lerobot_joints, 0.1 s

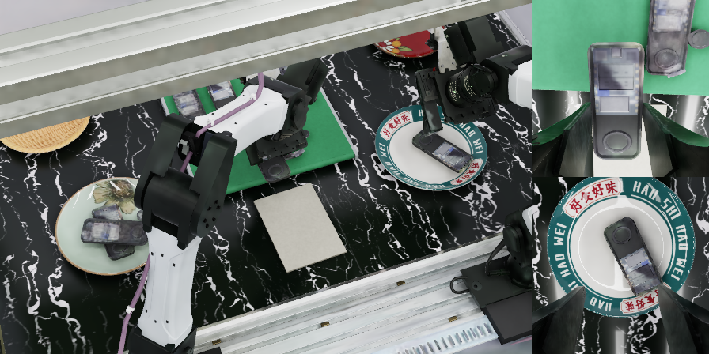R joints 7 66 45 -35 3 6, 267 -277 119, 56 1 -83, 1 -100 0, 64. L joints -49 109 82 -39 -26 -47, 322 27 94, 57 2 -82, 6 -100 1, 46. Camera -522 323 1198, 57 -20 -80, -33 -94 0
{"right_j1.pos": 6.8, "right_j2.pos": 66.0, "right_j3.pos": 45.0, "right_j4.pos": -35.3, "right_j5.pos": 2.5, "right_j6.pos": 5.5, "right_grip.pos": 73, "left_j1.pos": -48.6, "left_j2.pos": 109.1, "left_j3.pos": 82.0, "left_j4.pos": -39.5, "left_j5.pos": -26.4, "left_j6.pos": -46.7, "left_grip.pos": 54}

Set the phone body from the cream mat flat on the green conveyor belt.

{"right_j1.pos": 6.8, "right_j2.pos": 66.0, "right_j3.pos": 45.0, "right_j4.pos": -35.3, "right_j5.pos": 2.5, "right_j6.pos": 5.5, "right_grip.pos": 74, "left_j1.pos": -42.3, "left_j2.pos": 115.0, "left_j3.pos": 87.7, "left_j4.pos": -36.0, "left_j5.pos": -23.3, "left_j6.pos": -37.1, "left_grip.pos": 1}
